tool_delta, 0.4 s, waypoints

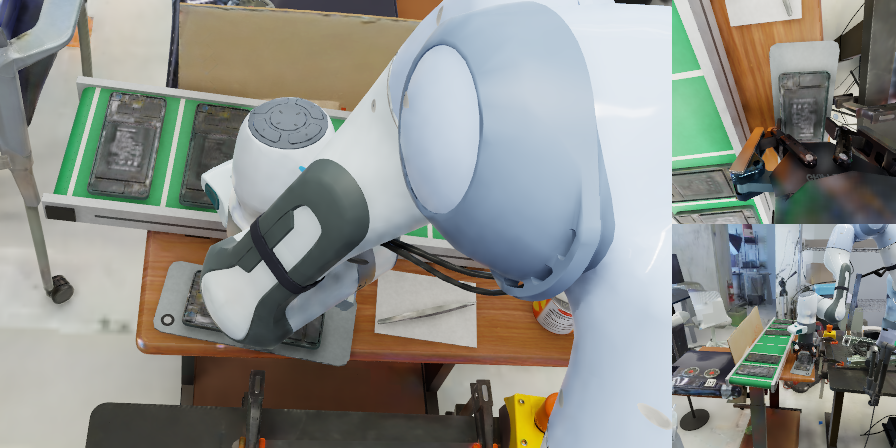R 40 883 468, 0 100 0, -16 0 -99, 75. Camera 893, 13 82 56, 99 -15 0

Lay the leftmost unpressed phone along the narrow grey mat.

R501501500500500500490
